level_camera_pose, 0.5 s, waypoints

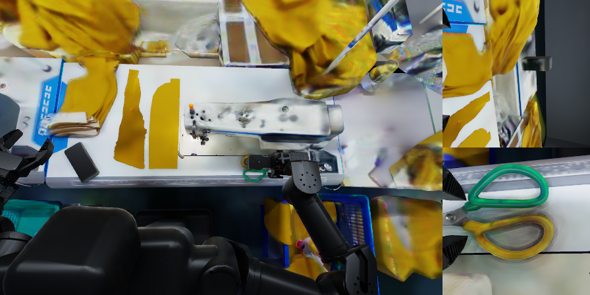R 266 915 127, 0 100 4, 3 -4 100, 44. L -534 736 207, 27 29 92, 96 -2 -27, 94. Camera 930, 7 97 22, 100 -7 0
R567729282500600504503496600044 L366684302527529592596498473094

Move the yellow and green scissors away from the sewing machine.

R567730282500600504503496600000
